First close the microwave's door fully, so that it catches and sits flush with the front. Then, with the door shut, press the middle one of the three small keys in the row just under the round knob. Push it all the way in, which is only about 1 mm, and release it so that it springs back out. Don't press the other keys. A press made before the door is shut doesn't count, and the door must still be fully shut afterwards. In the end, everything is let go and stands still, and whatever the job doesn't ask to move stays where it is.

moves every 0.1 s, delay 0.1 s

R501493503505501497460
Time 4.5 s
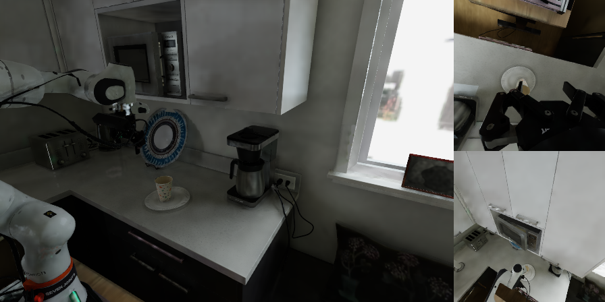C520 R397586478489599510406486530088e354524362

R502487506509502495460
R503474511516503492460
R503464513520505489460
R503455516522506488460
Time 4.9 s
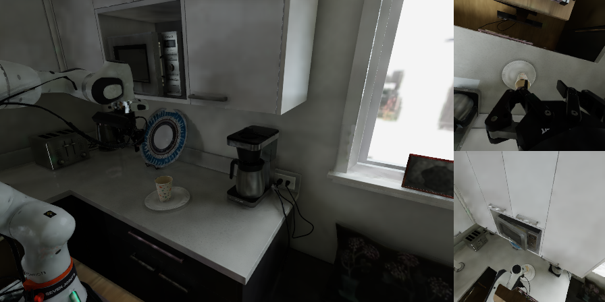C520 R399580483495598521405488530057e352525359

R504449517523507487460
R506448519523507487460
R509448520523507487462
R511449520523507487471
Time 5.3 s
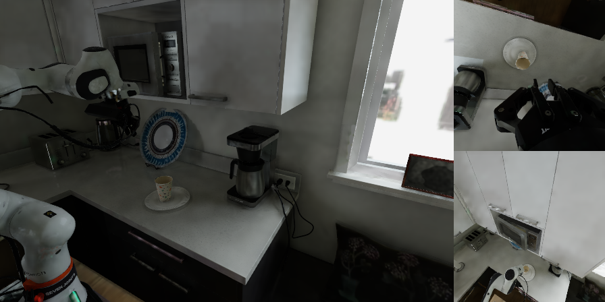C520 R399566489506591542406491532025e349528353

R513450521522508487480
R514450521522508486490
R514450522522508486500
R514450523521508486500
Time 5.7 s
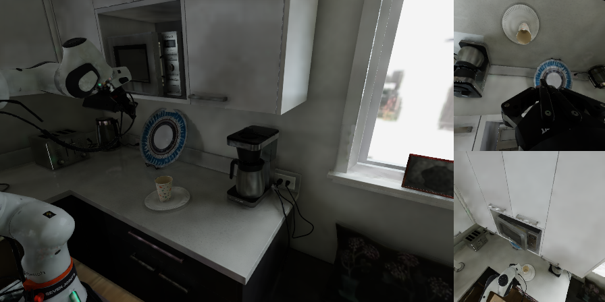C520 R401550497518577561406495535000e345530350

R515451523521508487500
R515451524521508487500
R516451525522508487500
R516451527522508487500
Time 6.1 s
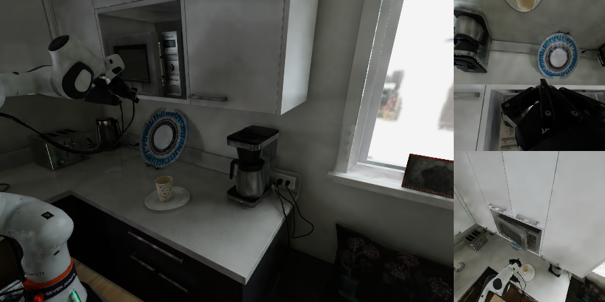C520 R404534505531557576408498539001e342531351

R516452529521508487500
R516455528521508488500
R516458528521507488500
R515462525521507488500
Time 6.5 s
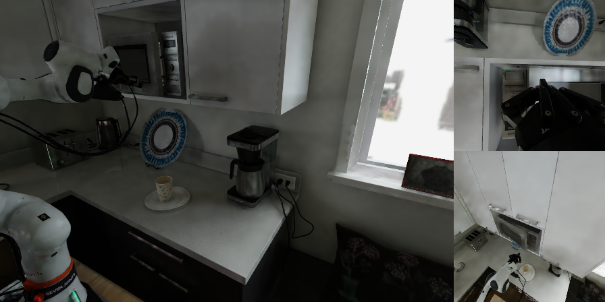C520 R407519513542534584410500544001e338529357

R514466523522507488500
R512473519518506490500
R511478516514505492500
R509484511509504495500
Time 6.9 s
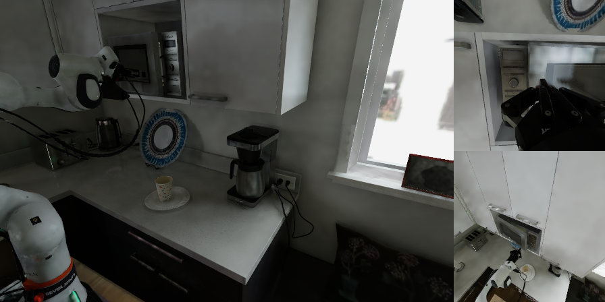C520 R410509520549511587413500549001e334527367

R507485508506503497500
R505487505503502498500
R503489504
R503492503
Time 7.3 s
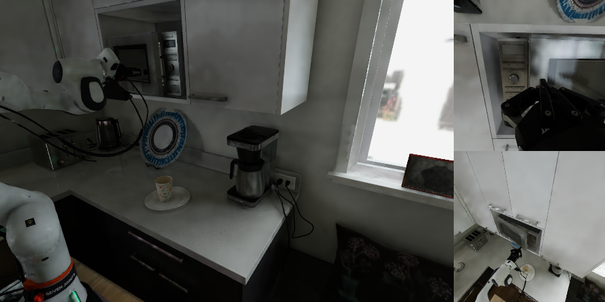C520 R412507522551504586414500551001e332527372

R503494503
R504495503
R504495503
R503495502
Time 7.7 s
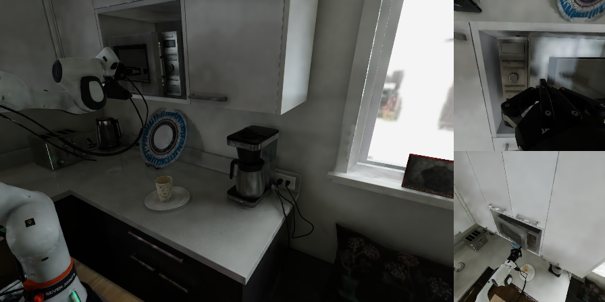C520 R412506522551504586414500551001e332527373

R502496502
R501498501
hold
hold
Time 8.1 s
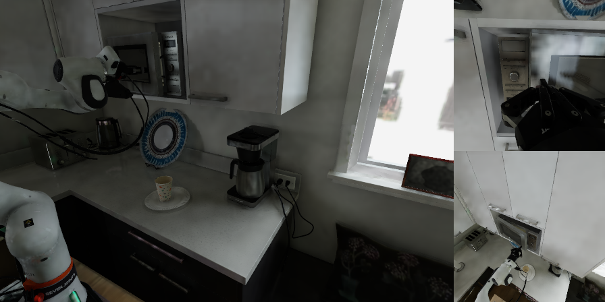C520 R412505522552503586414500552001e332526375

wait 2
R504505505
R508510510
R515514519
R521517525500499500500
R524513528
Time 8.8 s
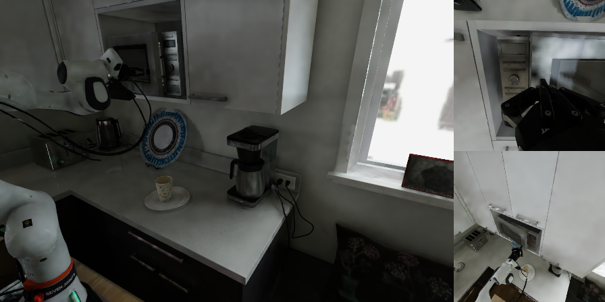C520 R414508525552503586414501552001e333525377

R523507528
R520503525
R515499522
R511498519
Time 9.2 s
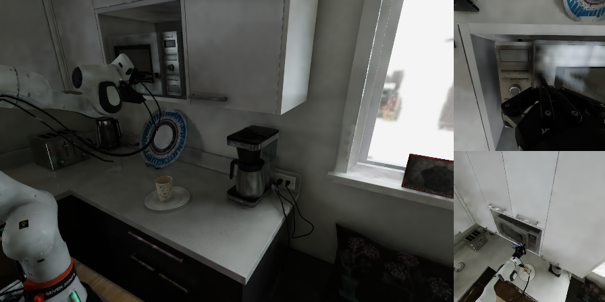C520 R421511531551503586414500551001e338523384

R509498515
R509498516
R508498516
R507498514
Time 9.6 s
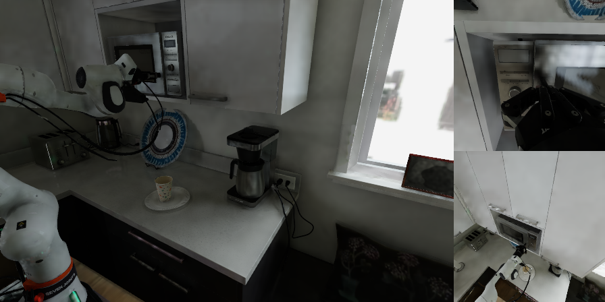C520 R422511534551503586414500552001e340522387

R507498513
R506498513
R506498513
R505498512
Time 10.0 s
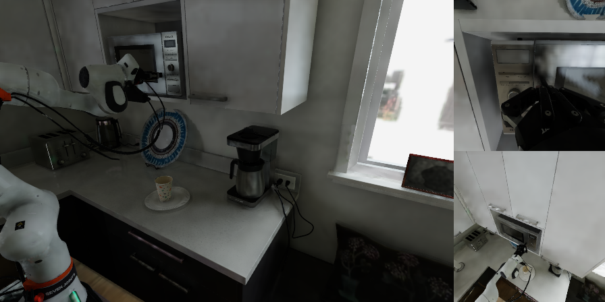C520 R424511536551503586414499551001e341522389

R505498512
R505498512
R505498512
R505498512
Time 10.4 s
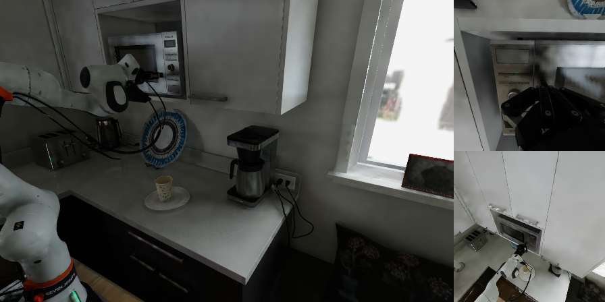C520 R424511536552503586414500552001e341522390

R505498512
R505498512
R505498512
R505498512
R505498512
R505498512
R501498505
R497498498
R499498490
R502499481
R510501476
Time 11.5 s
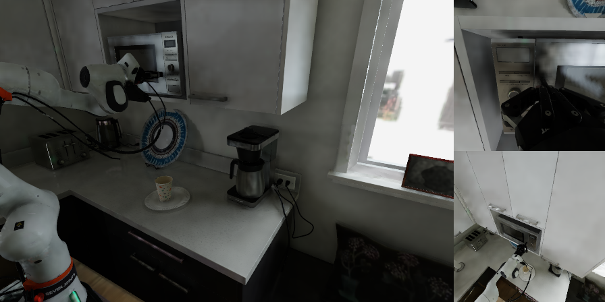C520 R425510535552502586414499552001e342522389

R515505474
R513507479
R512508484
R510509489
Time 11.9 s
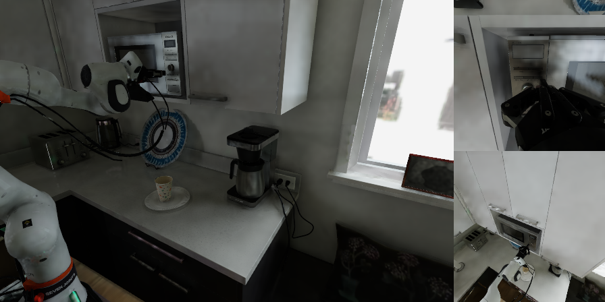C520 R430508529552502585415498552001e345521384

R509508491498498499500
R508508493498498499500
R506508495498498498500
R504508499498498498500
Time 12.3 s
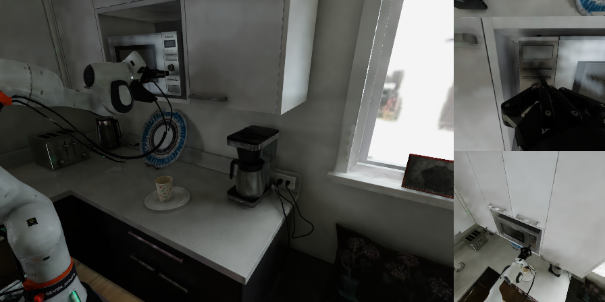C520 R434509526552502586415498552001e348520382

R504508501498499498500
R505507502
R505506503
R503504502
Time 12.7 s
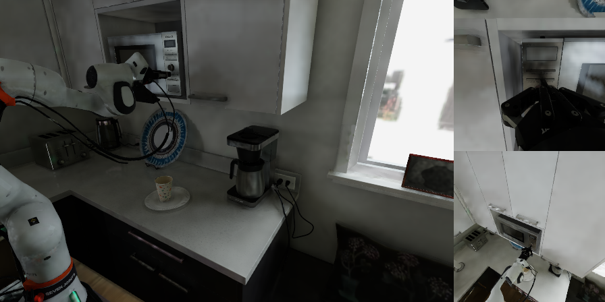C520 R436510526552502585415498552001e350520381

R501503503
R499502503498498498500
R498502503498498498500
R498502502
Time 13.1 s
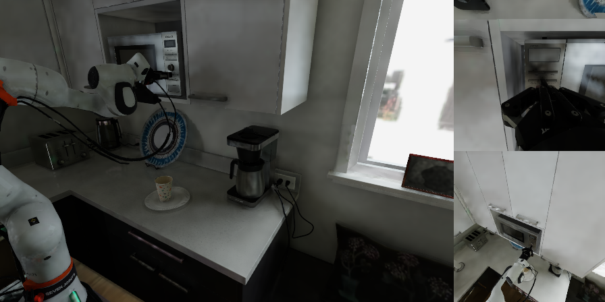C520 R437510526552502585415498552001e351520382

R498502502
R498502502
R499502502
hold
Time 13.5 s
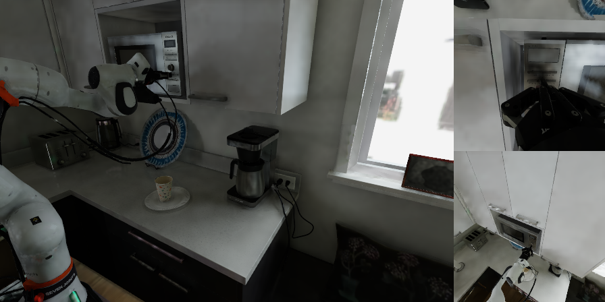C520 R437510526551503586414500551001e352520381

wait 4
R501499501
R502499503
R503499505
R504499507
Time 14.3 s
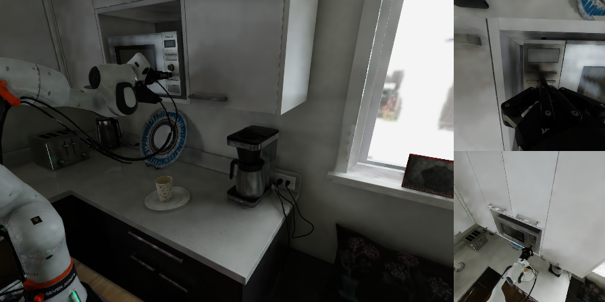C520 R437510527550503586414501550001e353520381

R505500507
R505500508
R505500508
R505500508
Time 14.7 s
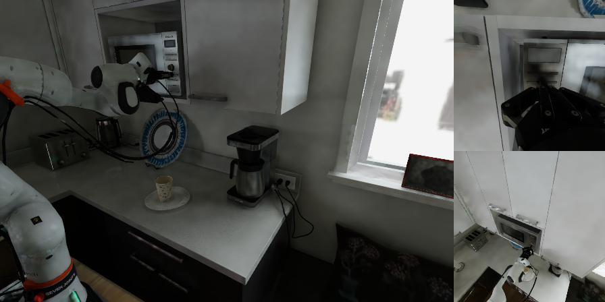C520 R438510528550503586414501550001e353520382

R505500508
R505500508
R505500508
R505500508
R505500508
R505500508
R505500508
R505500508
R499501498
R492502487
R487501478
R483500471
R483501469
R483496469499501501540
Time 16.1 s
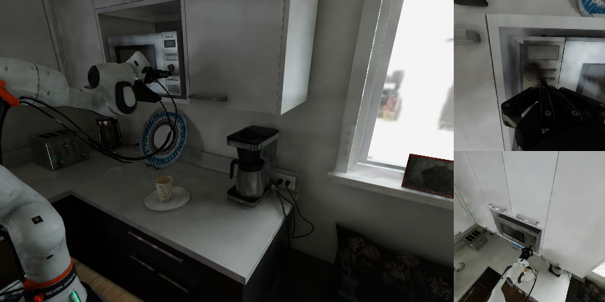C520 R436508525550502587413501550001e352520380

R485492471498501501540
R488491476498501501540
R490492480498501501540
R493497485498501501540
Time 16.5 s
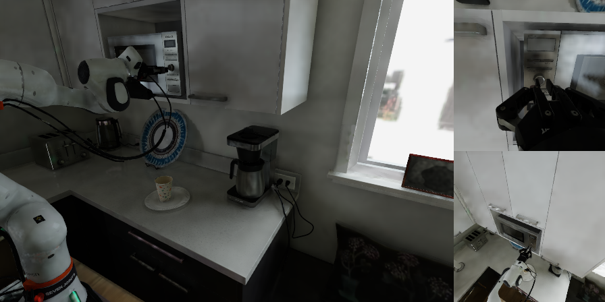C520 R432503519550501586414500550030e349521373

R495500489498500501540
R496504492498500501540
R497505494498500501540
R497506495498501501532
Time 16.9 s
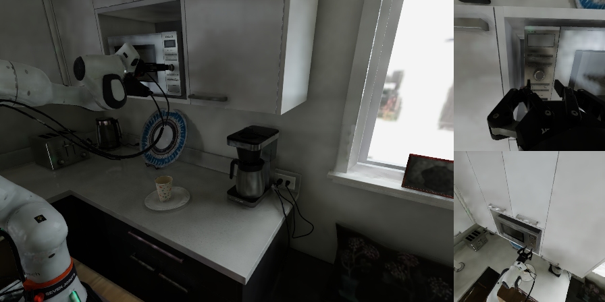C520 R431502518550501586414500550061e348522371

R497506495498501501523
R497505495498501501515
R497505495499501501506
R497504495
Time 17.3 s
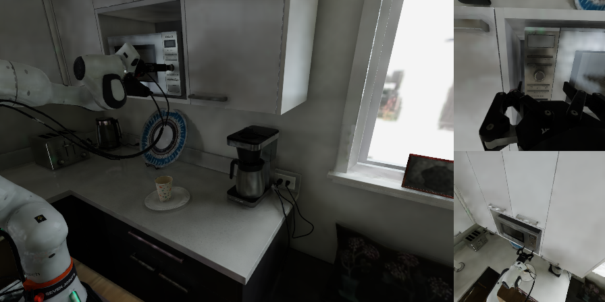C520 R431502517550502586414500550088e348522371

R497504495
R499503496
R501502497
R502501499
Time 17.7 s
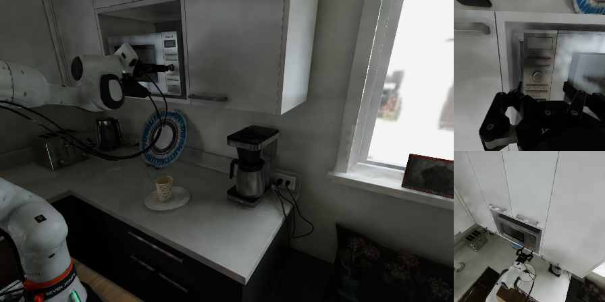C520 R430503516550503586414501550088e347523370

R502500500
hold
hold
hold
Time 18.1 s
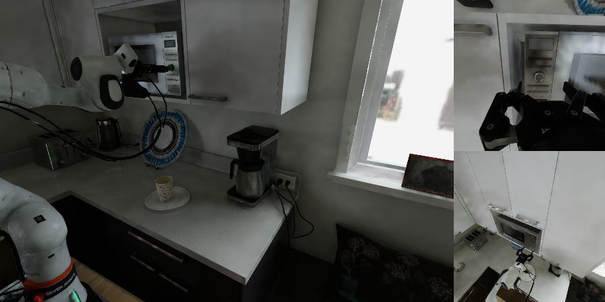C520 R431504516551503586414500551088e346523370

hold
hold
hold
hold
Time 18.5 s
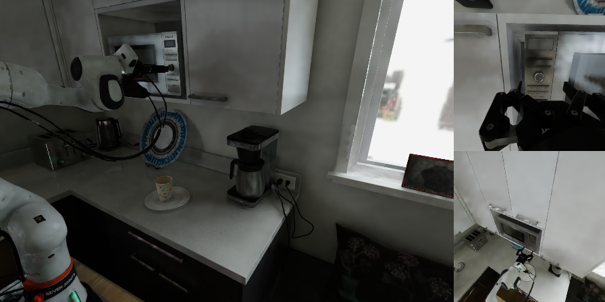C520 R431504516551503586414500551088e346523370

hold
hold
hold
hold
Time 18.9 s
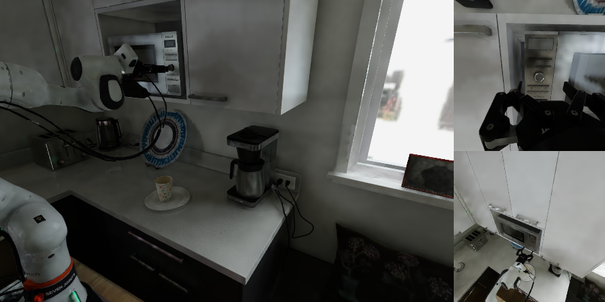C520 R431504516551503586414500551088e346523370

hold
hold
hold
hold
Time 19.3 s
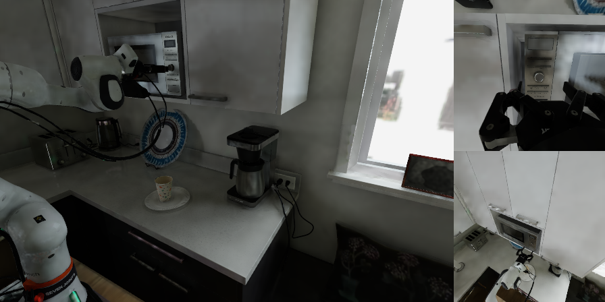C520 R431504516551503586414500551088e346523370

hold
hold
hold
hold
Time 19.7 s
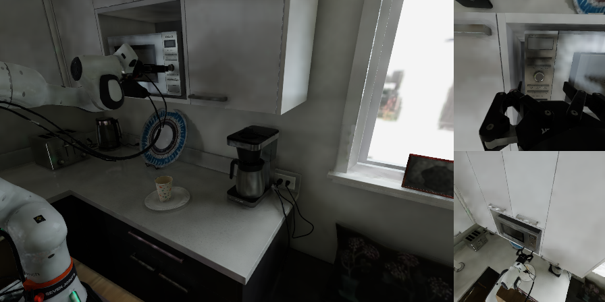C520 R431503516551503586414500551088e346523370

done
